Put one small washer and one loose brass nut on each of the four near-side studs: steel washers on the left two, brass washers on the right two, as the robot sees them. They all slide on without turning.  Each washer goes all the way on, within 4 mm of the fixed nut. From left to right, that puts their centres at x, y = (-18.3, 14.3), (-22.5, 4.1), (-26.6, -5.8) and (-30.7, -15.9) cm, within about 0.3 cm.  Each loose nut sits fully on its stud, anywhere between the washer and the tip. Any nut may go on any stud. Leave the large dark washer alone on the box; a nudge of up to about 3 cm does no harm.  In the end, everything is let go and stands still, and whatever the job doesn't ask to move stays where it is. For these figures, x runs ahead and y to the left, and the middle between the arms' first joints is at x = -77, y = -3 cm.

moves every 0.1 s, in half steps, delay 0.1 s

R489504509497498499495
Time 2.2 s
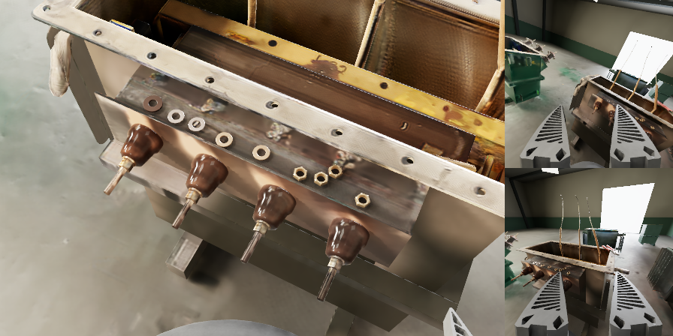C562 R562616278509536593600500491119e528575119 L433617289508537593595468505119e436574125

R481508519493496500495
R468512535492492498494
R456514547492492498494
R451514553492492498494
R453512556494492499494
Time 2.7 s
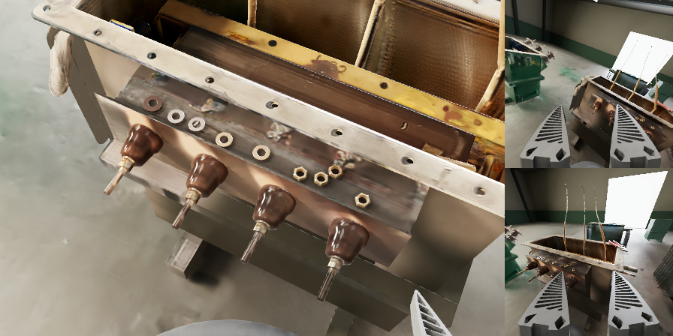C562 R553621286503544590600499497107e532588128 L433617289508537593595468505119e436574125

R464508547496494498494
R464514547494496499494
R458518550492494498494
R465514546493494497494
R466512548496496498494
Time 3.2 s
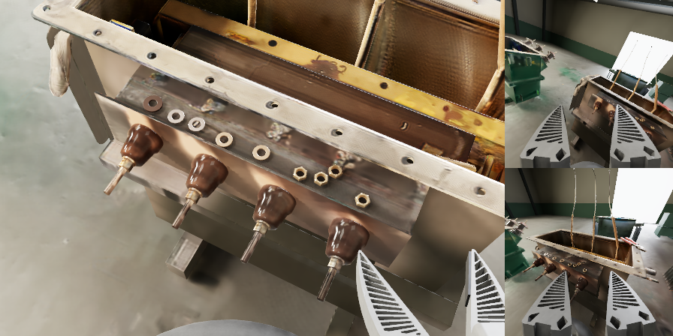C562 R542626297499550587600499502093e535604146 L433617289508537593595468505119e436574125

R460518552494496499494
R465516546494496499494
R466512548494496499494
R461518551492494498494
R466514548494494499494
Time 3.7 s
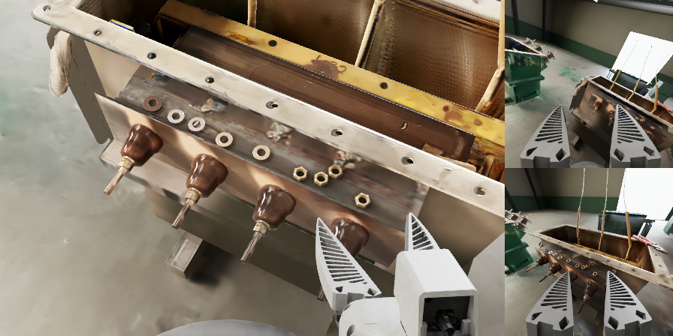C562 R531632308494556583600499508080e534612164 L433617289508537593595468505119e436574125

R466514548494496499494
R458520550492496498494
R464516547494496499494
R461516546491494501494
R456522550490494499494e404472561
